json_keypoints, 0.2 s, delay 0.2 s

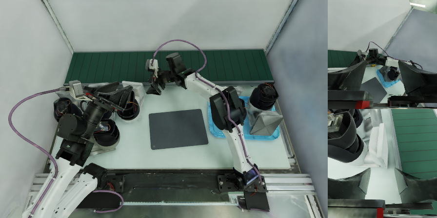R 444 105 126, 7 92 -39, 100 -6 3, 65. L 238 166 400, 81 -47 35, -58 -63 52, 87. Camera -175 8 951, 51 2 -86, 1 -100 -2
{"right": {"points": [435.3, -5.5, 172.6, 401.2, 107.4, 124.5, 486.2, 102.0, 127.0]}, "left": {"points": [140.4, 222.4, 359.0, 207.1, 132.8, 428.0, 269.0, 199.8, 372.9]}}

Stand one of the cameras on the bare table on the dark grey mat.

{"right": {"points": [425.4, 49.3, 170.2, 394.6, 162.5, 123.8, 471.9, 159.1, 129.2]}, "left": {"points": [140.6, 222.6, 358.7, 207.3, 132.9, 427.7, 269.2, 199.9, 372.6]}}
